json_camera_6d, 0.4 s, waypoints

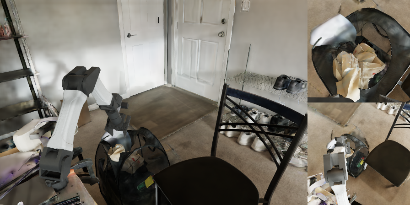R -195 182 1123, 12 58 80, 98 7 -20, 74. Camera 564, -4 -90 -44
{"arm": {"position": [-0.195, 0.182, 1.123], "rotation": [0.171, -0.810, 0.561, 0.978, 0.070, -0.197], "gripper": 0.074}}

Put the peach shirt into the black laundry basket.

{"arm": {"position": [-0.204, 0.227, 1.132], "rotation": [0.198, -0.789, 0.581, 0.970, 0.072, -0.233], "gripper": 0.074}}
